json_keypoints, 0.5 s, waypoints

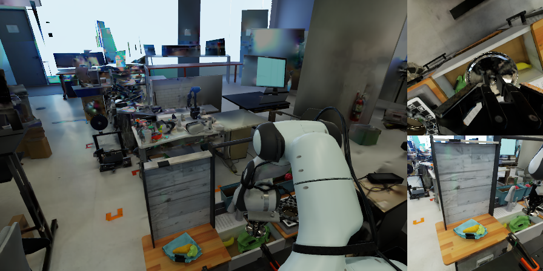R 519 -187 119, 2 -3 -100, 42 91 -2, 17. Camera -129 317 997, 85 -30 -43, -33 -94 0
{"arm": {"points": [516.6, -183.4, 239.1, 511.2, -203.8, 119.5, 526.5, -170.3, 118.8]}}

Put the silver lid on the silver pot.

{"arm": {"points": [567.0, -371.8, 257.2, 566.4, -382.3, 137.2, 566.4, -362.3, 137.1]}}
